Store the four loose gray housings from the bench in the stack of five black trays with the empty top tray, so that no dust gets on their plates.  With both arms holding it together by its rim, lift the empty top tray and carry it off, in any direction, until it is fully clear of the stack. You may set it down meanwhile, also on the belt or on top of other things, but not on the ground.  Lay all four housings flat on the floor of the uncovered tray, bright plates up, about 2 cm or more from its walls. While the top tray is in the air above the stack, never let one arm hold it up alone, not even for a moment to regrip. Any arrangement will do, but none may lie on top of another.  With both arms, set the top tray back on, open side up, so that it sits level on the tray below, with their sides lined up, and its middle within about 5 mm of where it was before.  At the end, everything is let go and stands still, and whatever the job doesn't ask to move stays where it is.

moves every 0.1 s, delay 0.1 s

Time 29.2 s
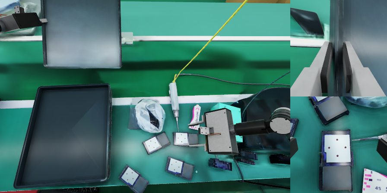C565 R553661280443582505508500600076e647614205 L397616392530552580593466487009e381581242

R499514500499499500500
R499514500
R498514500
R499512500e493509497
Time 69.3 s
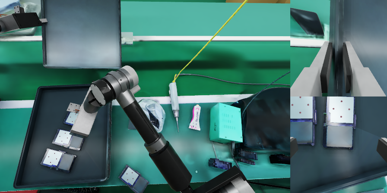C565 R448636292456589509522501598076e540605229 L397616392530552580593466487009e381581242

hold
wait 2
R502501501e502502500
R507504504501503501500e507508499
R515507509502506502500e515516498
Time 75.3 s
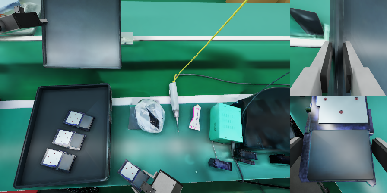C565 R500672239445575537557501582064e614650173 L397616392530552580593466487009e381581242

R500487506e493501503
R499489505e493502501
R499495502
R500498501
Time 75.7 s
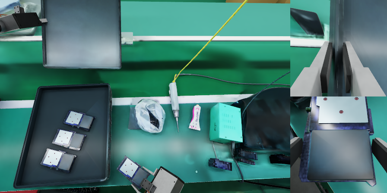C565 R499667241445575537557501582064e611651175 L397616392530552580593466487009e381581242

hold
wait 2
R500499505e499500500
R500498519502501500490e494500505
R501496538504502500490e488500513
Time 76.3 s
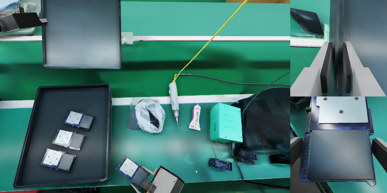C565 R499666243444574538557501582064e610651176 L397616392530552580593466487009e381581242

R502493554504503499490e480500521
R503489568504504498490e472498528
R503487575504504498490e467496532
R503485579504504499490e464493535
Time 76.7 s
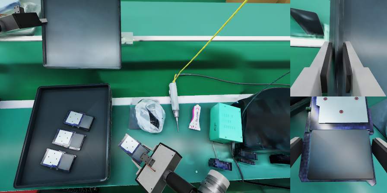C565 R499663267448573544560494580064e600650185 L397616392530552580593466487009e381581242

R501484580503503499490e460489538
R497484576e456484540
R492484569500500500490e455480539
R483485560500497500490e452476537
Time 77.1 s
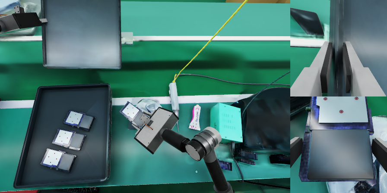C565 R498657304451572549562490578064e580643202 L397616392530552580593466487009e381581242

R476489550498495500490e453472535
R466488538497493501490e453468532
R458490527496490502490e454466528
R451494513496488502490e457465523
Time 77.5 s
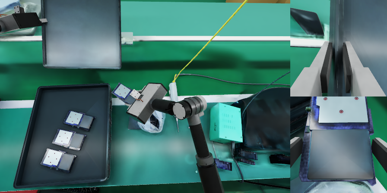C565 R487653321447574542555492583064e562633214 L397616392530552580593466487009e381581242

R446494502496487502490e461466518
R443493493496486502490e463466515
R446495486497486501490e468469511
R451495483497487501490e473473508
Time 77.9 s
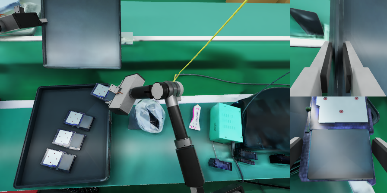C565 R465652320439575526537497593064e546619221 L397616392530552580593466487009e381581242

R459496482498489501490e479478506
R469496485499491501490e485485503
R482497490499495501490e491490502
R493498496e497496501
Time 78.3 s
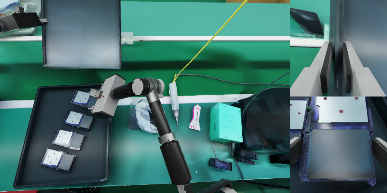C565 R449650313434574515522501597064e537611223 L397616392530552580593466487009e381581242

hold
hold
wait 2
R498505501
R495511502
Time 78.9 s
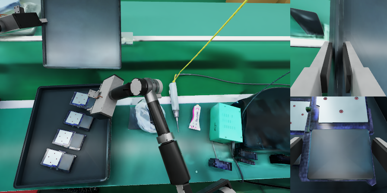C565 R448650312434574514522501598064e537610223 L397616392530552580593466487009e381581242

R495512501
R495513500
R495513501
R494513500
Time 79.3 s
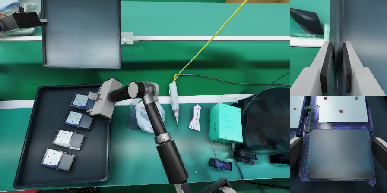C565 R446657313435574514522501598064e537609223 L397616392530552580593466487009e381581242

R496509501e505498505
R500510500e507501504
R504513500
R503510500
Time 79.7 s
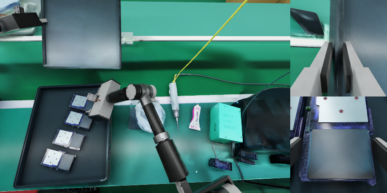C565 R445660314434574514522501598064e538609224 L397616392530552580593466487009e381581242

R501506500
R500503500500500499514
R500501500500500499507
hold
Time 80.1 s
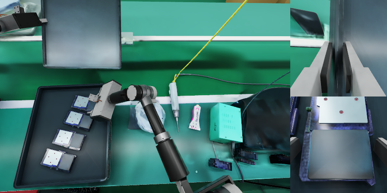C565 R445662313434574514522501598075e538609224 L397616392530552580593466487009e381581242

hold
hold
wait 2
R499494499
R498488499
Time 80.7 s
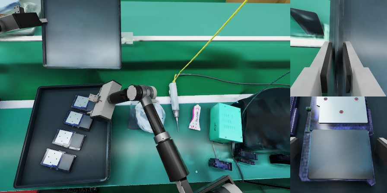C565 R445661313434574514522501598071e538609224 L397616392530552580593466487009e381581242

R498489500
R503490500
R507489500
R505493500
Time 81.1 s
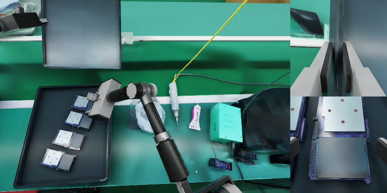C565 R445656313434574514522501598071e538609224 L397616392530552580593466487009e381581242

R503493500500500500505e508502504
R504489499500500500505e509502504
R506487500
R505488500
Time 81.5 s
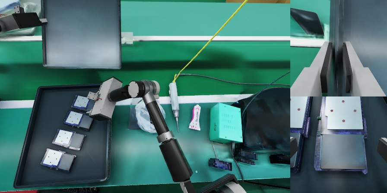C565 R447652312435574514522501598076e540610225 L397616392530552580593466487009e381581242

R504488499
R504487499
R503491500
R501497501
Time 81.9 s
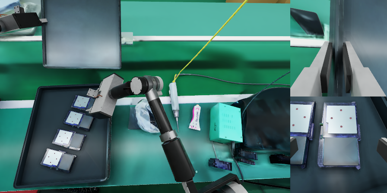C565 R449647312434574514521501598076e541610225 L397616392530552580593466487009e381581242

Re504500503
Re504500503
hold
hold
